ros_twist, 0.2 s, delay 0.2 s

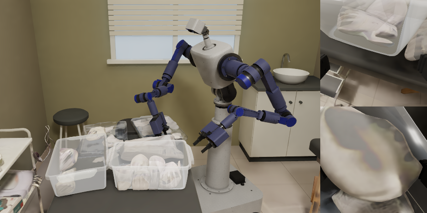R 386 113 41, -29 18 -94, 59 80 -3, 81. L 308 435 126, 81 2 -58, 2 -100 -1, 82. Camera 976 1681 863, -32 -88 -34, -94 34 0

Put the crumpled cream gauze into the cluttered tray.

right_twist: {linear: {x: -0.002, y: 0.002, z: -0.003}, angular: {x: 0.00, y: 0.00, z: 0.00}}
right_gripper: {position: 0.058}
left_twist: {linear: {x: 0.000, y: 0.000, z: 0.000}, angular: {x: 0.00, y: 0.00, z: 0.00}}
left_gripper: {position: 0.082}
